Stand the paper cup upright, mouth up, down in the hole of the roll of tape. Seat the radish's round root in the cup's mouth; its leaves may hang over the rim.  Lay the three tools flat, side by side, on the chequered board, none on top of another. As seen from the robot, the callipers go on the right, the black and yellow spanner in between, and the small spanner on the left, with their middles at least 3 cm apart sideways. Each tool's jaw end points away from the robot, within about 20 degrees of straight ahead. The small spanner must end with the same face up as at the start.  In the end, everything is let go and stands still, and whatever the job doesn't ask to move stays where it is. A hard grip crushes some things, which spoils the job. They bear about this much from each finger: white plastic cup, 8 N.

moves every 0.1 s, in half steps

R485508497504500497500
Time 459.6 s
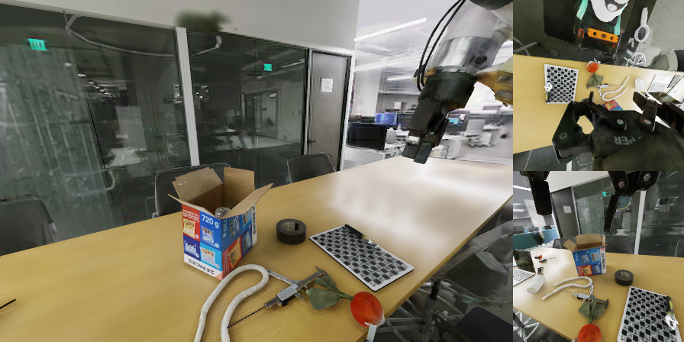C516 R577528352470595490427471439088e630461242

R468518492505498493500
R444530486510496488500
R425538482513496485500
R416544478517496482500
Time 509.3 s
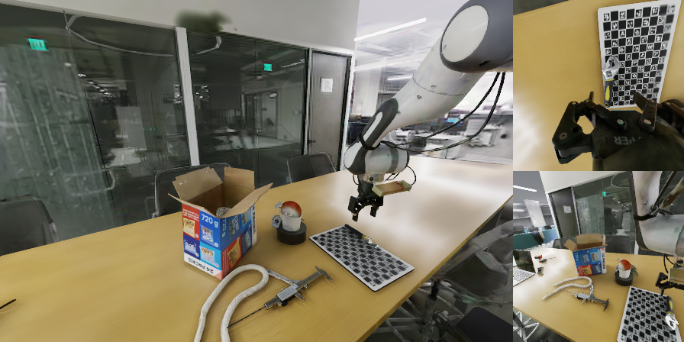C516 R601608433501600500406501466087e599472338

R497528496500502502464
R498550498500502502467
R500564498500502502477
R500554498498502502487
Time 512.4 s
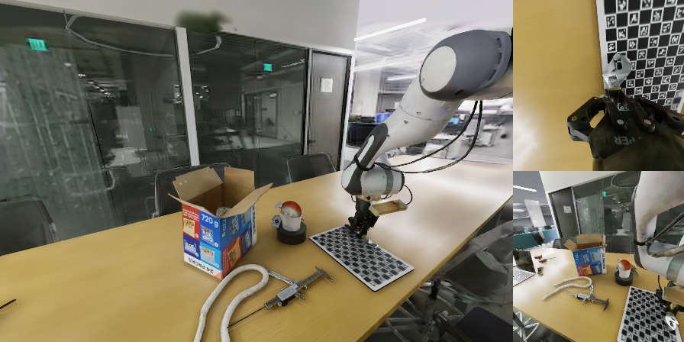C516 R601627433499600500406499467026e599482346

R500500500500500500474
R500500500500500500474
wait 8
R500482500
R500466500
R489448488502512498490
R479434476502524498490
R459440449501536496490
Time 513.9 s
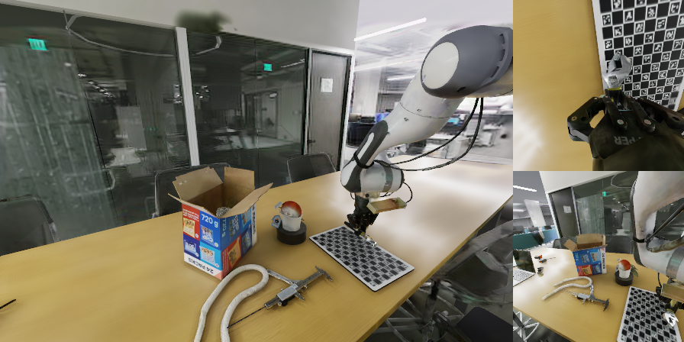C516 R599623434499600502404500472026e598481345

R447454425499542496490
R447466419499540494490
R451476416501544496490
R459480416501548496490
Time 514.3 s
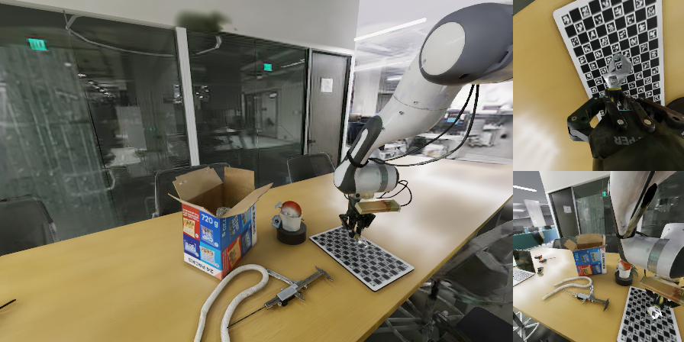C516 R590621425501600500400501491026e592476340

R465480417502554498490
R472478420500558500490
R478476427500556500490
R481474434500552500490
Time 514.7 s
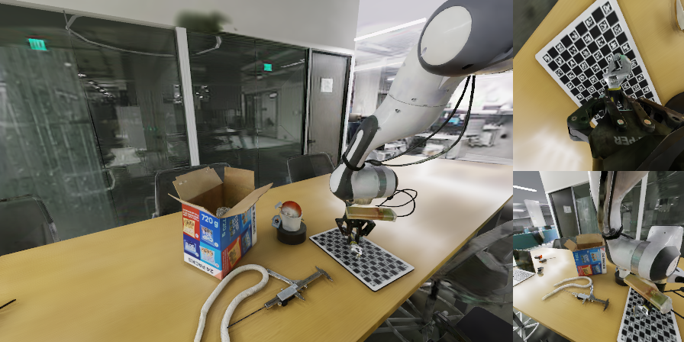C516 R584622415501600499401501517026e588473336

R491474453502580500490
R498474468504612499490
R504476479504636499490
R503478483504646497490
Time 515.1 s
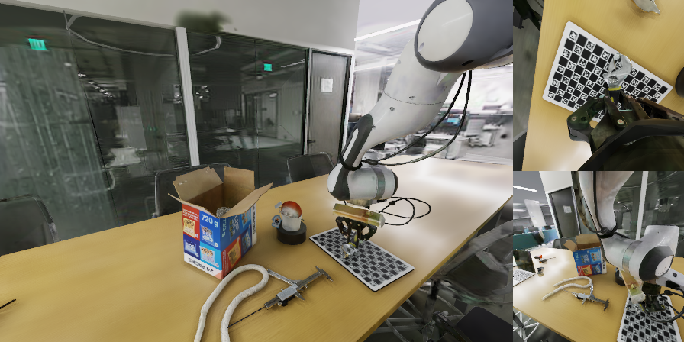C516 R583621412500600499425500566026e583471333

R503480485502650498490
R503482485502652498490
R503488485500652498490
R504490487498654498490
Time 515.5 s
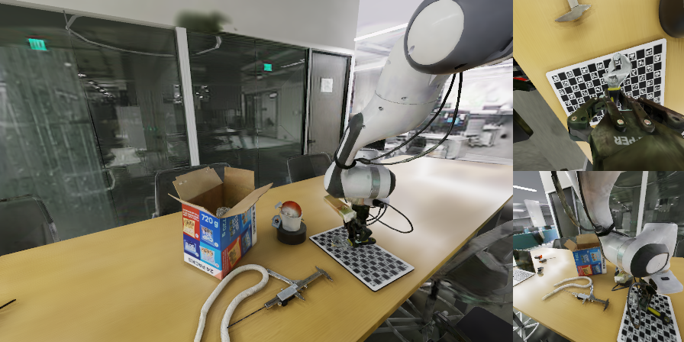C516 R583620412500600501492499600026e577471330

R504494489498654498490
R504492491498654498490
R503492495498654498490
R502492500500654500490
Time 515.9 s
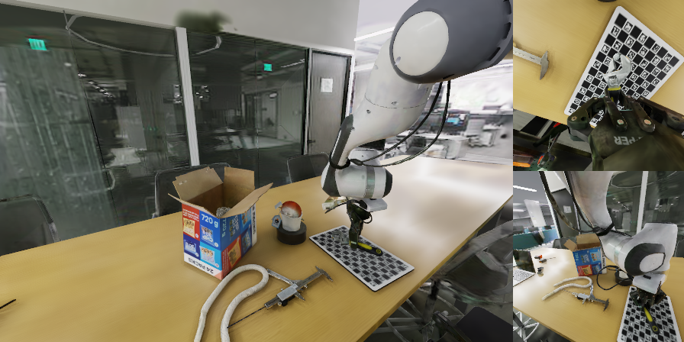C516 R583620410500600500565500576026e571473328

R500504502500608498490
R502514502500564498490
R502514500498532498490
R504514501498518498490
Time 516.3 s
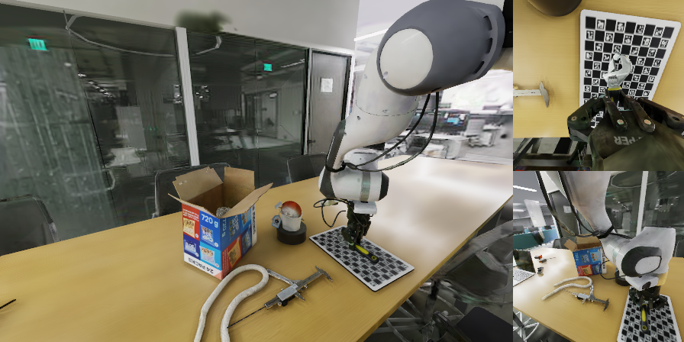C516 R583623410501600500586499551026e567476329

R502510502498512500490
R498510502500508502490
R496506503500508502490
R496506503500506502490
